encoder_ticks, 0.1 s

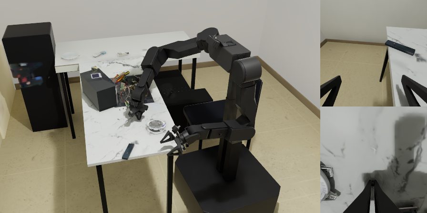R joints -64 28 94 -74 -74 -7 69, 483 -146 12, 0 0 -100, 69 -72 0, 5. L joints -3 -4 2 104 6 -1 -32, 449 233 75, 94 0 -35, 1 -100 2, 99. Camera 905 1429 1213, -28 -78 -56, -94 34 0
1317,2372,3115,1201,1207,1972,2835,5,2012,2000,2069,3232,2117,2041,1690,99

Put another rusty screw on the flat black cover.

1318,2372,3117,1198,1209,1975,2834,0,2010,1998,2071,3231,2120,2039,1692,99
